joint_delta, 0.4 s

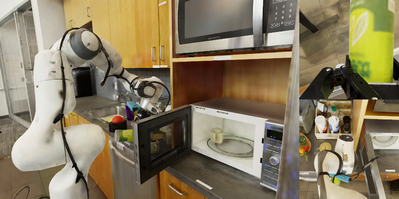R joints 70 18 -63 -121 33 105 22, 452 160 107, -35 25 -90, 53 85 2, 61. Camera -231 -559 504, 74 65 -19, 65 -76 -4

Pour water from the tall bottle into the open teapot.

R501501496509494475513460
